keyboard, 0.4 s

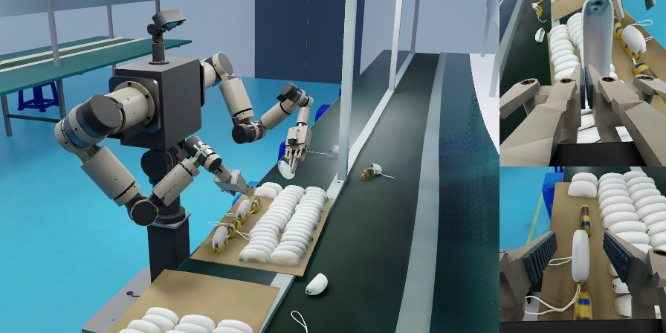R -28 752 1777, 27 63 73, 94 0 -34, 52. L 154 698 1877, -23 62 -75, -83 28 48, 2. Camera 861, 0 34 94, 100 0 0

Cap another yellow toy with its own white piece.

R> x1 L> a53 r40 s15 k8 e10 j3 x2
